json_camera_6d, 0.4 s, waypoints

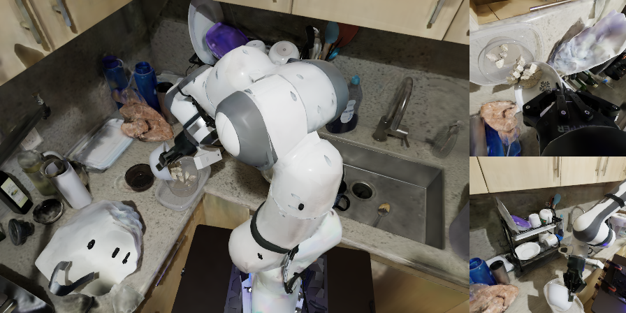R -243 32 1034, -70 56 44, -41 20 -89, 8. Camera 997, -1 -66 -75
{"arm": {"position": [-0.243, 0.032, 1.034], "rotation": [0.587, 0.805, -0.090, -0.405, 0.195, -0.893], "gripper": 0.008}}

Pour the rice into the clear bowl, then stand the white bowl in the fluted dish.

{"arm": {"position": [-0.219, 0.027, 1.029], "rotation": [0.478, 0.878, -0.037, -0.262, 0.102, -0.960], "gripper": 0.000}}
